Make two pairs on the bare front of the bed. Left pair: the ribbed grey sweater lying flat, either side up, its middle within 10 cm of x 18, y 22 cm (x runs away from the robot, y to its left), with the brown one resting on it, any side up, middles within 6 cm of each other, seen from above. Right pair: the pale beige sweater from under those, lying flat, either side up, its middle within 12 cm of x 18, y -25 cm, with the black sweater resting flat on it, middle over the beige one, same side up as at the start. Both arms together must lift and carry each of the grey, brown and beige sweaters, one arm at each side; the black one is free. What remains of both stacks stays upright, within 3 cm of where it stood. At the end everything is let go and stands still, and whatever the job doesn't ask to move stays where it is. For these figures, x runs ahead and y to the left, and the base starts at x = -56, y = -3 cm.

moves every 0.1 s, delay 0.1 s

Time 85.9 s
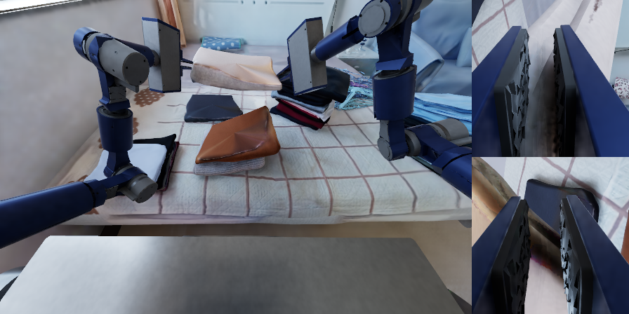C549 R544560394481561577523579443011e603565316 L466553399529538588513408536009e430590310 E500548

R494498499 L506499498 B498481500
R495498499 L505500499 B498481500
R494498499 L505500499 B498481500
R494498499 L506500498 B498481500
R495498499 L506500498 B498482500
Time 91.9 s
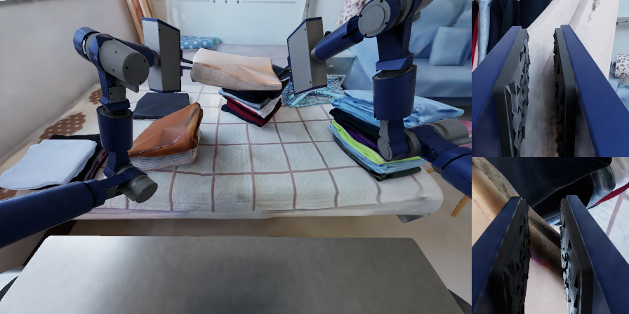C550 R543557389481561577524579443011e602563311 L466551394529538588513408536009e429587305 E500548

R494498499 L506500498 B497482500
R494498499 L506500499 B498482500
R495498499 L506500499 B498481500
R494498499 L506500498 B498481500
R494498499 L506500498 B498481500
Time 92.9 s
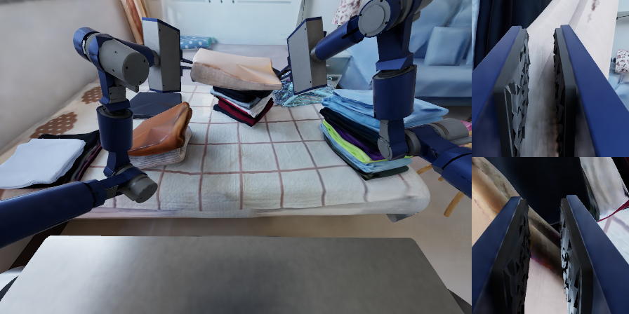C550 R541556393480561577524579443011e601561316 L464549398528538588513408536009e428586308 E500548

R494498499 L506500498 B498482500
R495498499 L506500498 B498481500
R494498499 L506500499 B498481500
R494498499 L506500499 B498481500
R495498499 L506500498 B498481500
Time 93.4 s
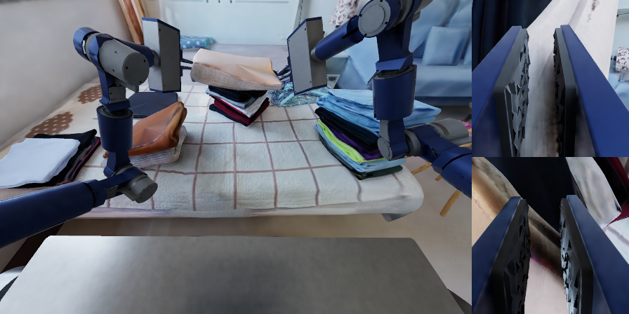C549 R541557389481561577524579443011e600562311 L463550394529538588513408536009e427587304 E500548

R494498499 L506500498 B498481500
R494498499 L506500498 B498482500
R495497499 L506500499 B498482500
R494497499 L506499499 B498482500
R494498499 L506500498 B498481500
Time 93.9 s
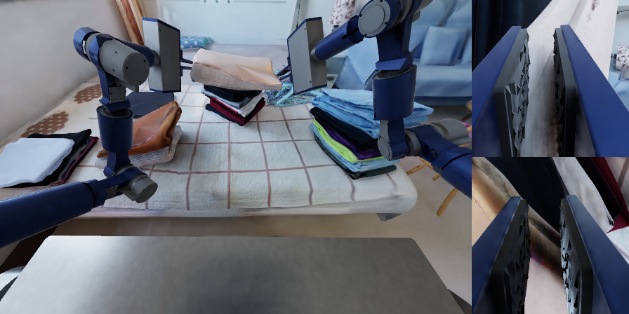C550 R540558396480561577525579444011e600564319 L462552400527538588513408536009e427588310 E500548

R495498499 L506500498 B498481500
R494498499 L505500498 B498481500
R494498499 L506500499 B498481500
R494498498 L506500499 B498481500
R494498498 L506500498 B498481500
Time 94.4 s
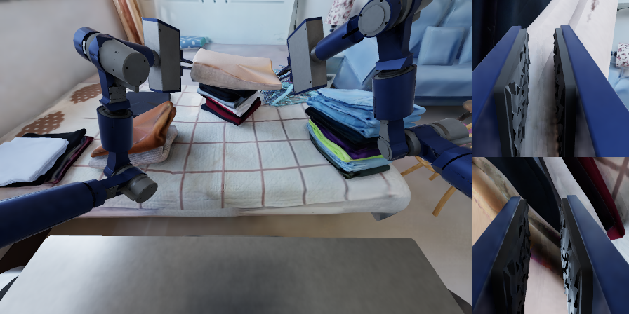C550 R544559393481561577524579443011e603564316 L466552398528538588513408536009e430589309 E500548

R495498499 L506499498 B498481500
R495498499 L506499498 B498482500
R494498499 L506500498 B498482500
R494498499 L505501499 B498482500
R494498499 L506500499 B498486500
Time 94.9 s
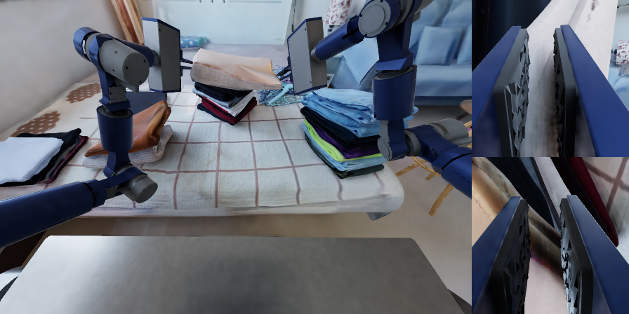C550 R544557392481561577524579443011e603563315 L466551398529538588513408536009e429587308 E500548

R494498499 L506500498 B498491500
R495497499 L506499498
R494497499 L506499499
R494498499 L505500499
R494498499 L506500498
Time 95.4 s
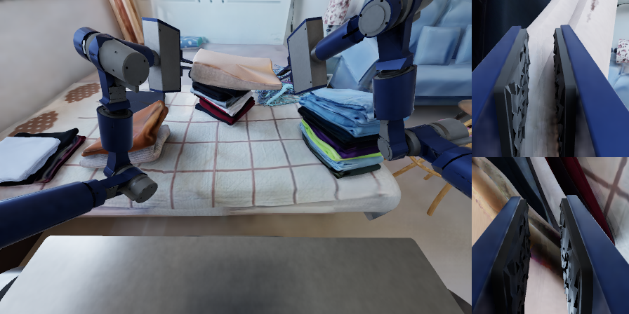C549 R540558393481561577524579443011e600564316 L463551398528538588513408536009e427588308 E500548

R493499493 L505502492
R492500488 L503503487
R491501486 L503503486
R491501486 L502504486
R491501486 L502504486
R491501486 L503504486
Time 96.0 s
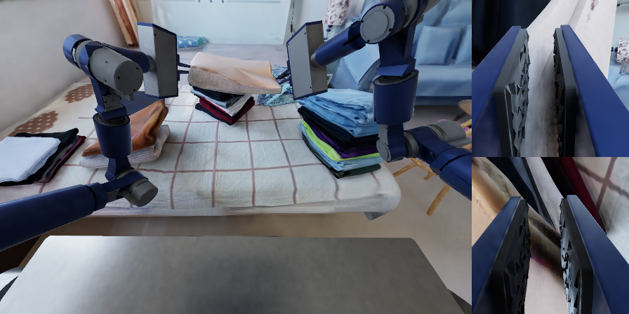C549 R539559387481561577524579444011e600565315 L461553392528538588513408536009e427591307 E500548

R491501486 L503503486
R491501486 L502503486
R492500490 L503503490
R492500490 L504503490
R492500487 L503503487
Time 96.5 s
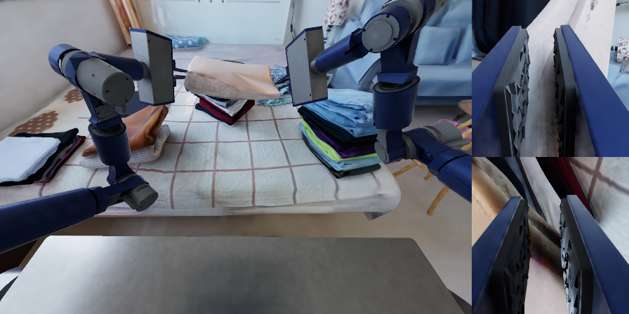C549 R537560381481561577524579443011e599566315 L460554386529538588513408536009e427594306 E500548

R491501486 L502504486
R491501486 L502504486501502500500
R491501486501499501500 L503504486
R491501486 L503504486
R491500486 L502504486
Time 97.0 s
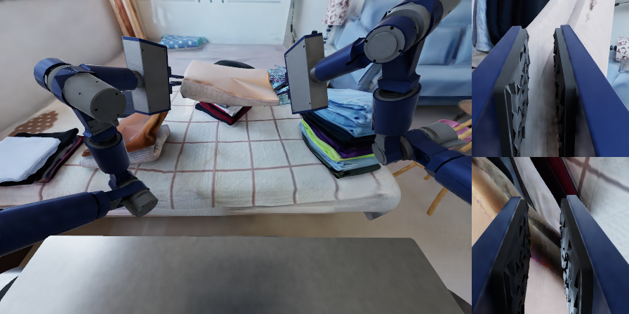C549 R535562373481561577524579443011e598567315 L458556378529537588512407535009e426597304 E500548

R491500486 L502504486
R492500491 L504502491
R492502492 L504504492
R492504490 L503507489
R492505488501498501500 L503509488
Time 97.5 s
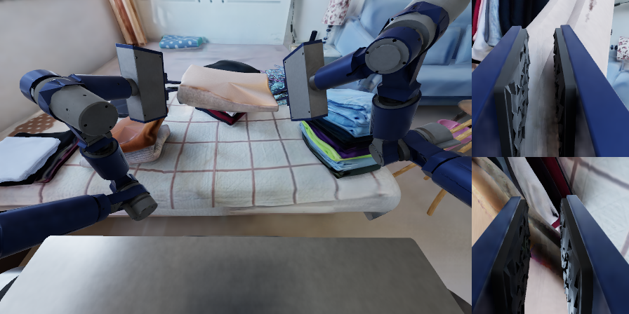C549 R534564368481561577524579443011e597568315 L456558373529537588512407535009e426600302 E500548

R491505488 L503509488
R491505489 L503509488500503500500
R492505489 L503508488
R492504490 L504507489
R493506494 L505510493
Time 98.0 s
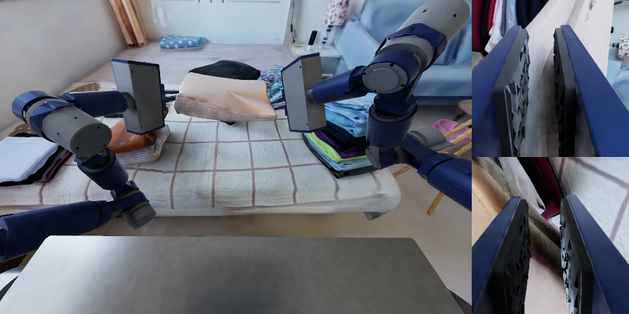C549 R533568362481561577525579444011e596571314 L455563367529537588511407536009e425605299 E500548

R494509497501499501500 L505513497
R494511498 L505514498
R494510499 L505514498
R494510499 L506514498
R494511498500499501500 L506514498
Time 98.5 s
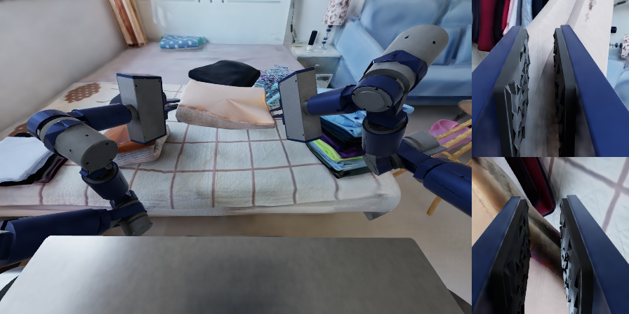C549 R532574361482561577525579444011e597575313 L455569367529537588511407536009e423610295 E500548

R494510498 L505514497
R494509499 L505514497499502500500
R494510499 L506514498
R494510499 L506513499
R494510499500499501500 L505514499
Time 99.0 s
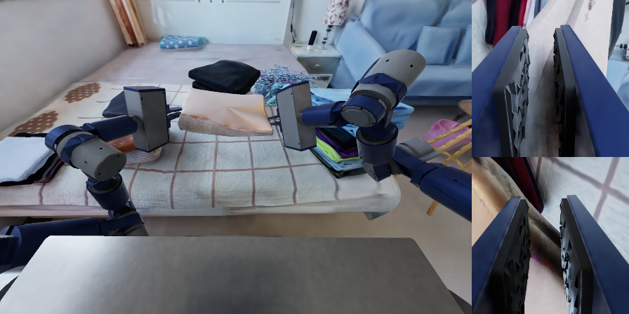C549 R532582361482561577526578443011e599580312 L455577366529538588511408536009e421617288 E500548

R494511499 L505514498e499512485
R494511499 L506515498e500511485
R494510499 L506515498
R495510500 L506514498
R495511500500499501500 L506514498
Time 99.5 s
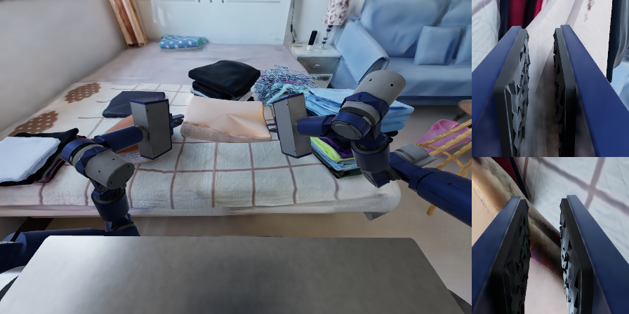C549 R532589361483562577526578443011e600585310 L455584366529538588511407536009e419622281 E500548

R494506499 L506509498499502500500
R494505499 L505509499
R494509499 L506512499
R494511499 L506515498
R495511499500498502500 L505515498
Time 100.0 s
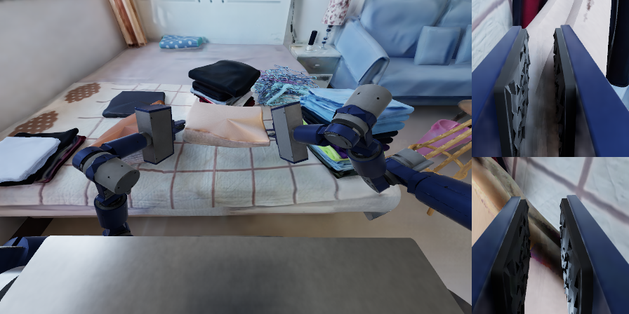C549 R532594360484562577526578443011e601588308 L455590366529539588512408537009e417626276 E500548

R494510499 L506515498
R494510499 L506515498499502499500
R494511499500499501500 L505514498
R494511499 L506514498
R495506500 L506509498
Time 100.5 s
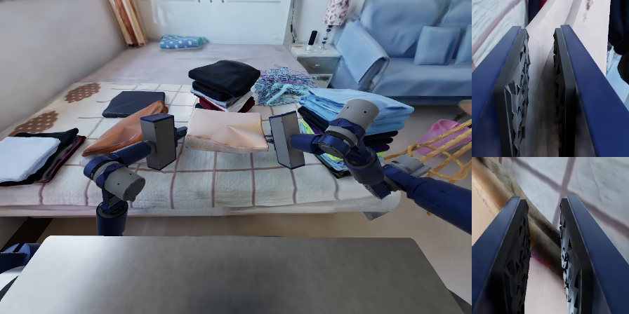C549 R532601360483563576527577442011e603592306 L454597366529539587511408538009e414629269 E500548

R495506500 L506510499
R494509499 L506513499
R494511499 L505515498
R494511499500499501500 L505514498
R494510499 L505514498
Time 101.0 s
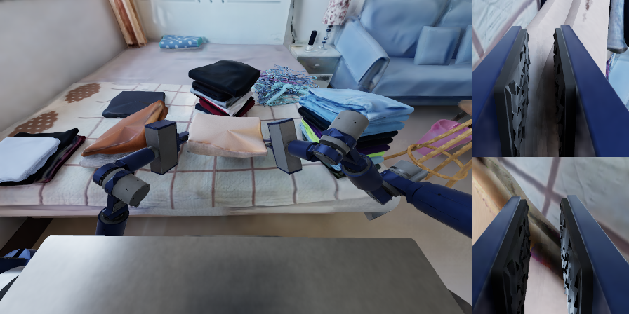C549 R532607360484563576527577442011e605596303 L455603366529539587511408538009e412632263 E500548

R494510499 L505515498
R494511499 L506515498
R494511499499499502500 L506515498499502500500
R494506499 L505509498
R494506499 L505509498
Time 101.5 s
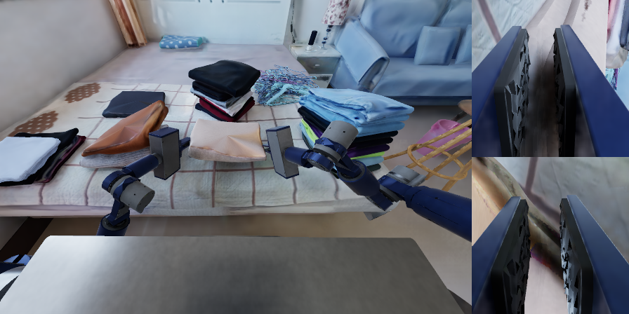C549 R532613360484564575528576441011e606599301 L454611366529540587512408538009e409634257 E500548

R494509499 L506513499
R494511499 L506515498
R494511499 L505514498
R494511499 L505514498499502499500
R494510499500499501500 L505514498
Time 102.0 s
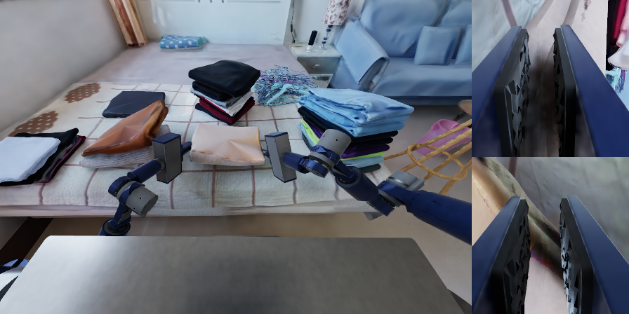C549 R532620360484564575528576441011e608602298 L454618366530540587512408539009e407635252 E500548

R494510499 L506514498
R494508499 L506511498
R494508498 L505511497
R494510497 L505513497
R494511497 L505514497
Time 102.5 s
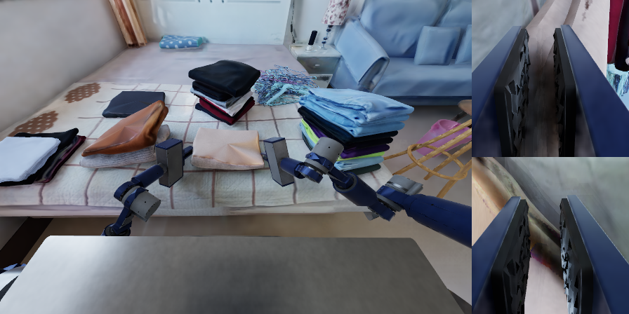C549 R532626360485564575528576441011e609605296 L455625366530540586512409539009e405636248 E500548

R500505498 L500508497
R505499498 L496501498
R505498499 L495499499
R506497500 L494497499
R508497500 L494495500
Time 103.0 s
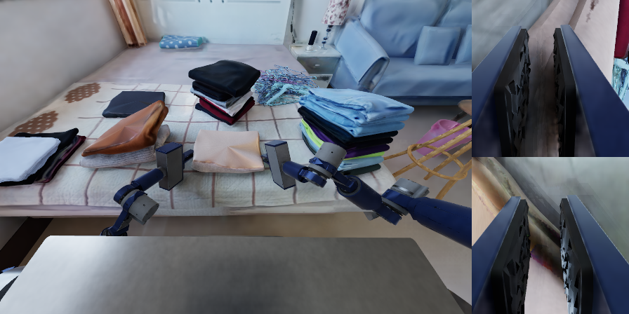C549 R533627359481564575528577442011e613605294 L454627364533541585512409539009e402636246 E500548

R508498500 L494495500
R507498500499500501500 L494497500499500500500
R507491500497500502500 L495485500497500501500e495497521
R508484500497500503500 L495472500497500502500
R504489500 L497481501
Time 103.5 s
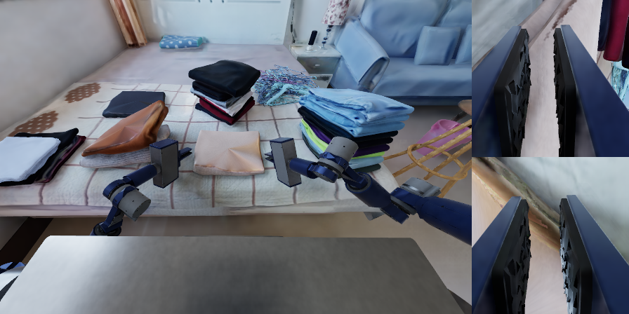C549 R536623358479565573526576440011e617604294 L451621364533544584513410542009e400635250 E500548

R501498500 L499496501
hold
hold
hold
R491486514506501502509 L501483506
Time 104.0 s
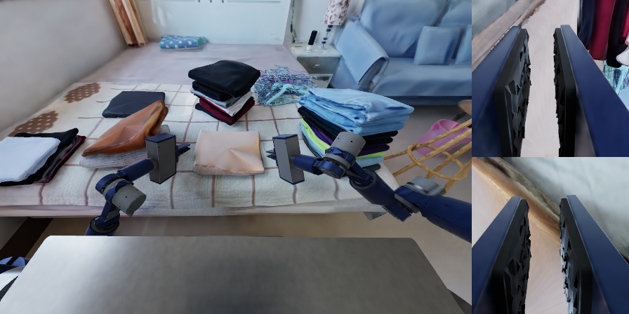C549 R537621359478565573525576440011e617602295 L451617364533543584513410541009e400633257 E500548

R481471529512502504509 L503467512501501500500
R478466533514502505515 L504459514502502499500
R478466534514501505513 L504460514501502499500
R478467533514501505516 L504460515502502500500
R478466533514502505513 L504461514
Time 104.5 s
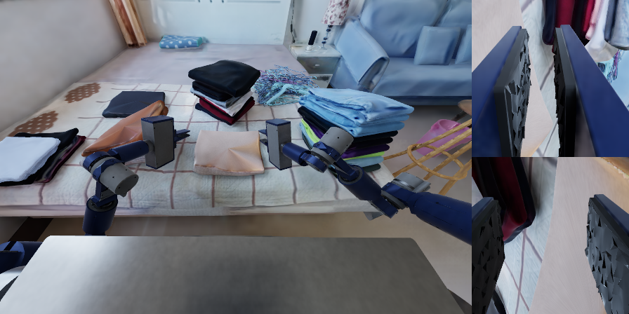C549 R526604376476543587516590460042e608602298 L453598371536542583514409540009e403626275 E500548

R478466533514502505516 L504461514502501499500
R478466533514502505513 L504460514502502499500
R479466533514502505515 L504460514
R478466532514501505512 L504460514502502500500
R485479522510501504509 L498473510502502500500
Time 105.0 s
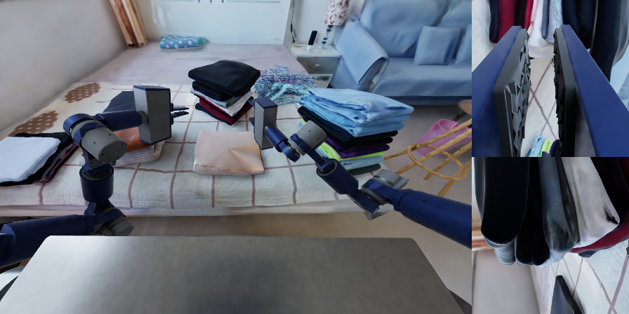C549 R516587392476518595507598483068e598602300 L455580378538540583515408537009e405615291 E500548

R492492512505501502506 L492486505502501499500
R493496510504501501500 L490491504
R493496510504500501500 L491492505501501500500
R494496509504500501500 L491492504501502500500
R496497506503501501500 L493494503
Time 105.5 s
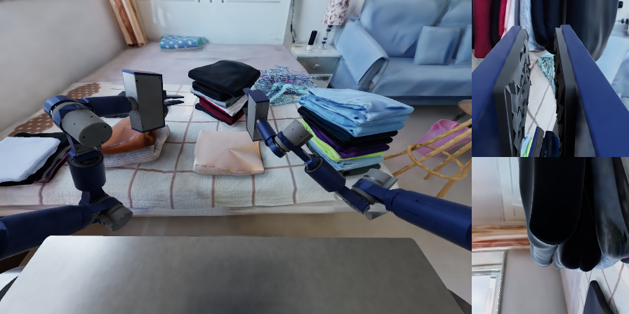C549 R511582400477506597503600495075e591603300 L451572381541538583515407534009e402609296 E500548

R497500504 L493496502501501500500
R497501504502500501500 L491498502
R498501504 L491499502501501500500
R498501503 L492498501
R498501503501500501500 L493499501
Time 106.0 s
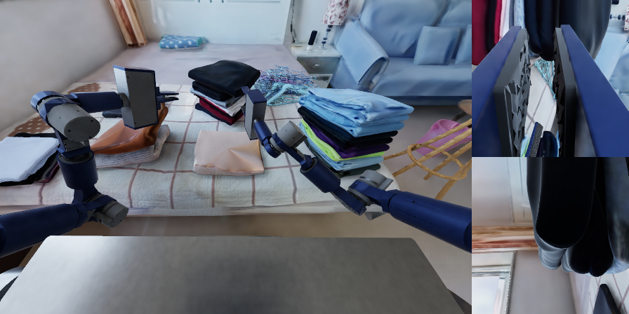C549 R509582402478503597502600497075e589603300 L447571382542537583516407533009e399608297 E500548

R498501503 L494499502501501499500
R499501502501500500500 L495499501
R499500502 L495499501
R499501502501500500500 L495499501
R499501502 L495500501
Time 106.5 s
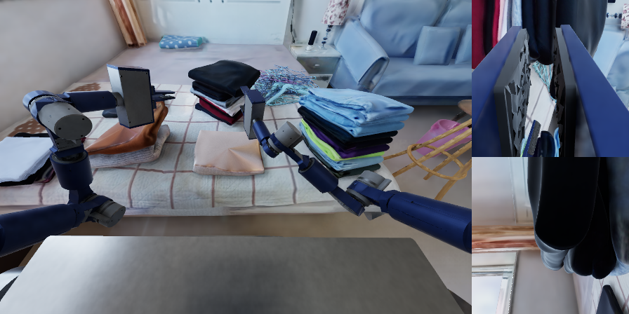C549 R508582403477501597501600499075e588604299 L444570383543535583516407532009e396609296 E500548

R499501502501501501500 L496500501501501500500
R499500501e494505496 L496499501
R499500501 L496499501
R499501502501500500500 L496499500
R499501502 L496500500
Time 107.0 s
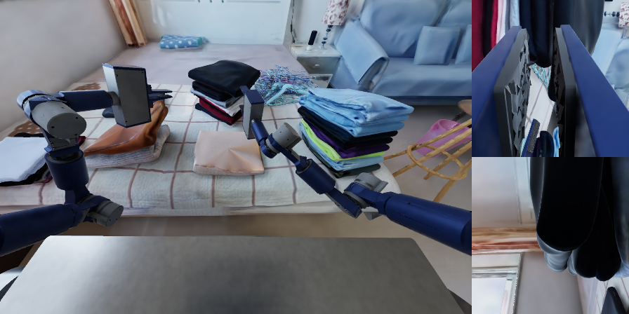C549 R508582405478499598500600501075e586605298 L441569383544535583516406531009e394609295 E500548

R499501502 L496500501
R498500501501500501500 L496499501501501500500
R499501501e495506495 L496499501
R499501501 L497500501
hold
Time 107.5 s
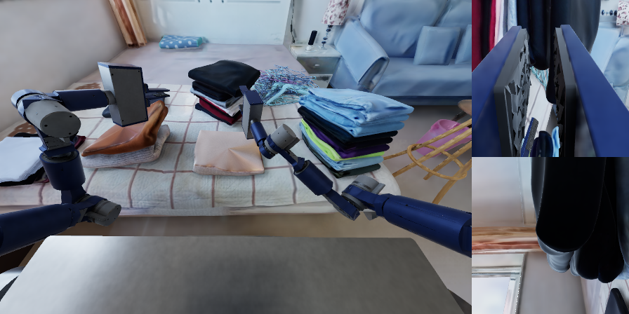C549 R507583405478498598500600502075e585606297 L439568383545534583516406529009e393608295 E500548

hold
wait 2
R499500506
R498500512
R498500514
R498500514
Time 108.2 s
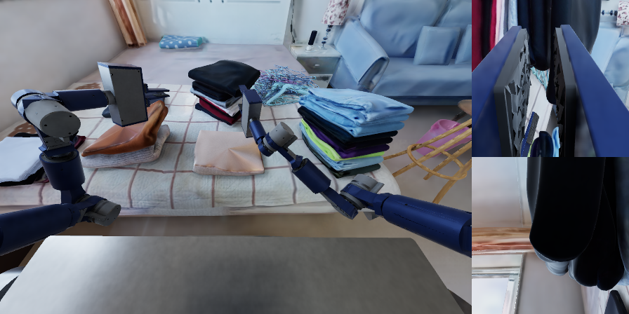C549 R507583409478499598500600501075e583604298 L439568383545534583516406529009e393608295 E500548

R497499513
R497499513500499500500
R497499513e492498500
R498500513e489499499
R497500513
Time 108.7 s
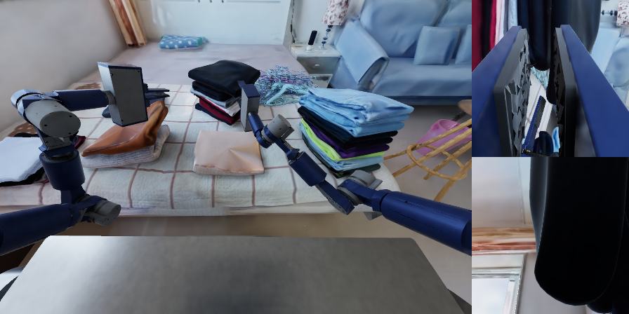C549 R506582416478498597500600502075e580602300 L439568383545534583516406529009e393608295 E500548

R497499513
R497499513
R498500514
R498499514
R497499513
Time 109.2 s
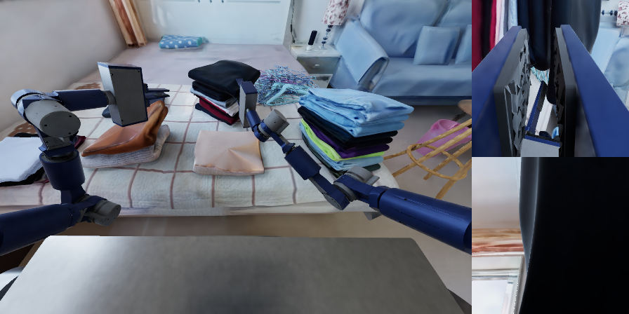C549 R504583423478499597500600501075e576598301 L439568383545534583516406529009e393608295 E500548

R498500507501499500460e493499499
R499500501500499500460e497503497
R500501499499500500460
R500499500500500500460
R500500500500500500470
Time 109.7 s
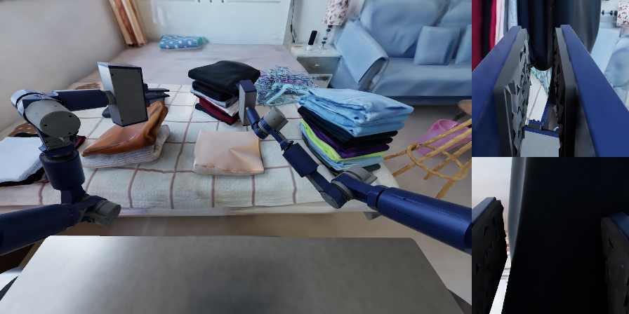C549 R504583426477499597500600501029e573597302 L439568383545534583516406529009e393608295 E500548

R499500500500500500472
R500499500500500500472
R500499500500500500472
hold
hold
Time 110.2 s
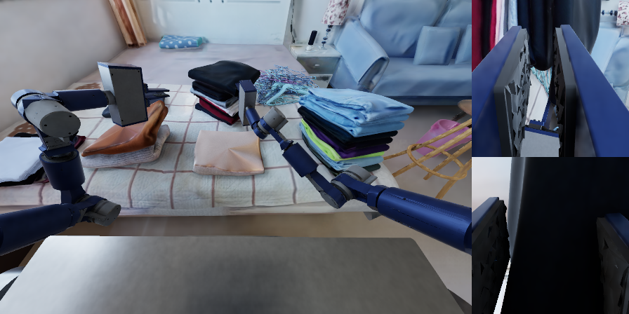C549 R503583426477499597500600501028e574597302 L439568383545534583516406529009e393608295 E500548

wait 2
R500488498
R500475496
R500470486
R499471476
R499485484
R500497496
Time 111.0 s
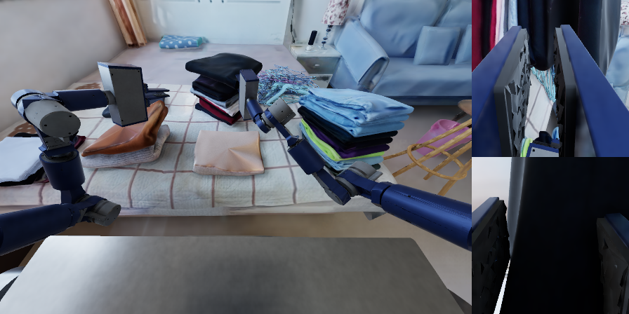C549 R503571419477499597500600501028e576595303 L439568383545534583516406529009e393608295 E500548

hold
hold
hold
R501500494501499500490
R503501489501498500490
R504502487500497500490
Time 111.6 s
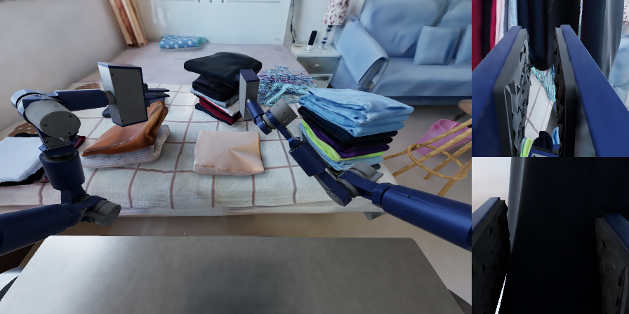C549 R503571417476498597500600502027e578597303 L439568383545534583516406529009e393608295 E500548

R504502487
R504501487500498500490
R504502487500497500490
R504501487
R504502488499498500490
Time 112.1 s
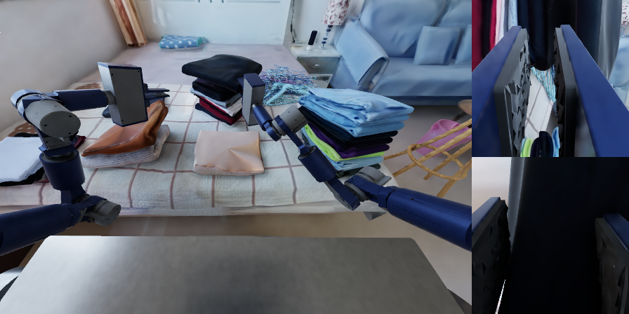C549 R506571409471499596500600502027e586600302 L439568383545534583516406529009e393608295 E500548

R502502492
R503501492500498500490
R504501488
R504501487500498500490
R504501487500497500490
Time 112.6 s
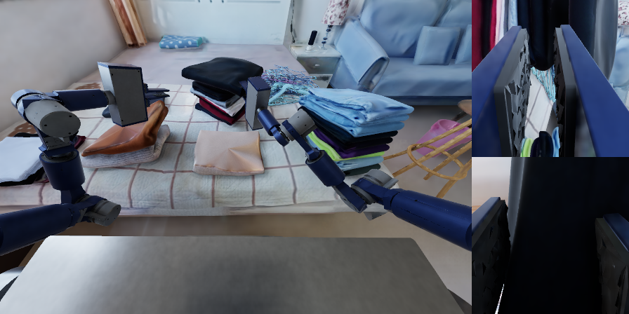C549 R507572404468499595500600501027e591602301 L439568383545534583516406529009e393608295 E500548

R503501487
R504502487500498500490
R504501487500497500490 L500501501
R504501487 L501500501
R503501492500499500490
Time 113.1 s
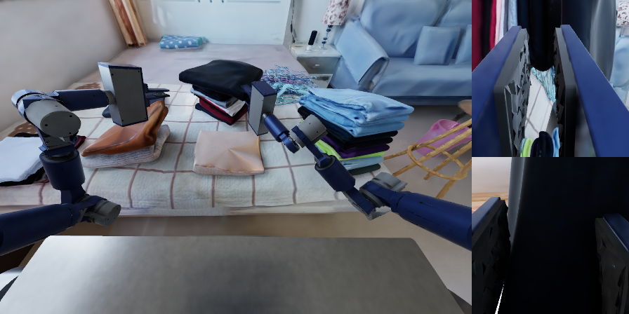C549 R509572396464499593500600501027e598604299 L439568384545534583516406530009e393608295 E500548

R502501492500498500490
R503501488500497500490
R504502487
R504502487500498500490e509506494
R504501487500497500490
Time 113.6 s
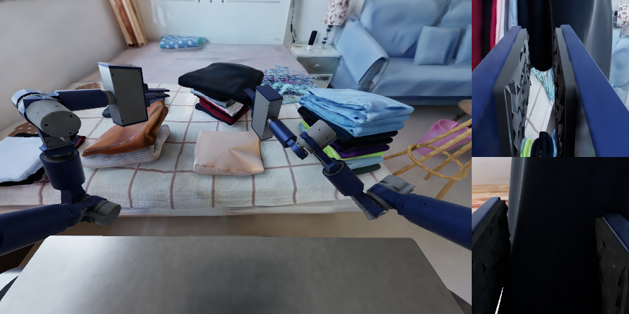C549 R511573390460499592500600501027e603605297 L439569384545534583516406530009e393608295 E500548

R504501487
R504501488500498500490
R504501487500497500490
R503501492
R503501492500499500490
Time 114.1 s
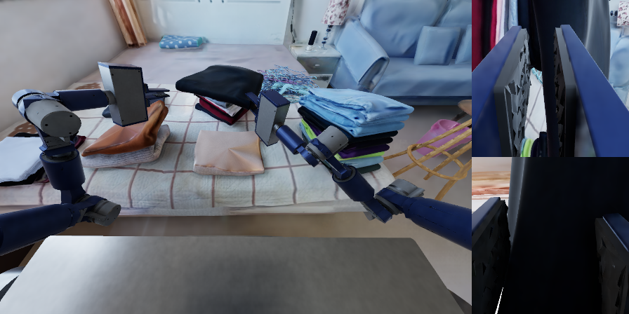C549 R512573384456499590500600501027e609606295 L439569384545534583516406530009e393608295 E500548

R503501488500498500490
R504501487500497500490
R504502487
R503501487500498500490
R503501487500497500490
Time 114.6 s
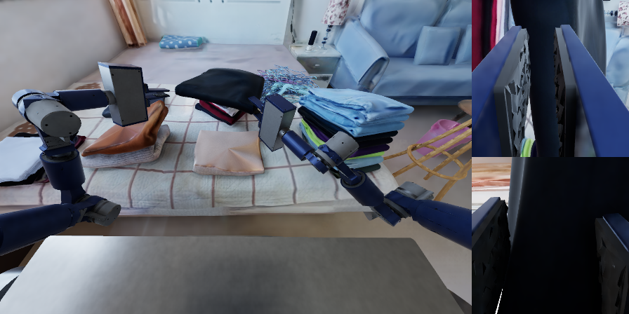C549 R514573377452499588500600501027e614606293 L439569384545534583516406530009e393608295 E500548

R504501487
R504501487500498500490 L501501500
R503501492
R503501492500498500490
R503501488 L500500501
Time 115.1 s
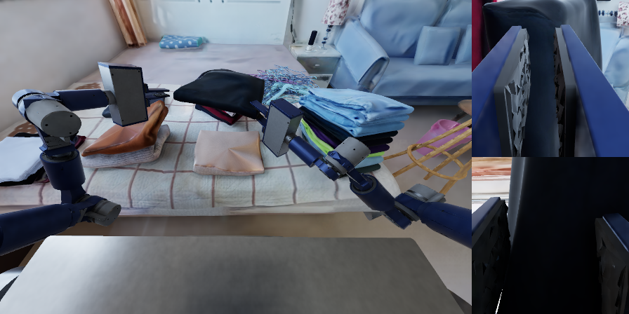C549 R516574371449499586500600501027e619606291 L439569384545534583516406530009e393608295 E500548

R503501487500498500490e508504492
R504501487500497500490
R504501487
R504501487500498500490
R504501487500497500490
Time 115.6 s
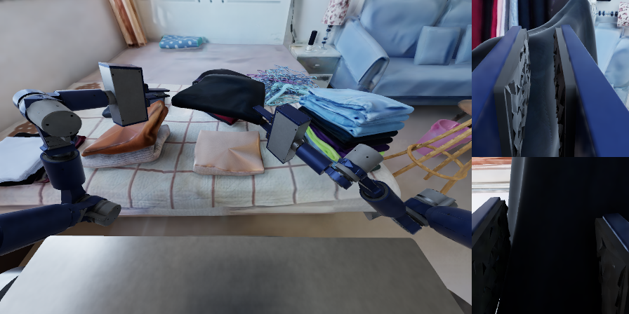C549 R518574364445499584500600501027e624607288 L439569384545534583516406530009e393608295 E500548

R504502487
R503501492500499500490
R503501492500498501490
R503501488500497500490 L501500500
R503502487
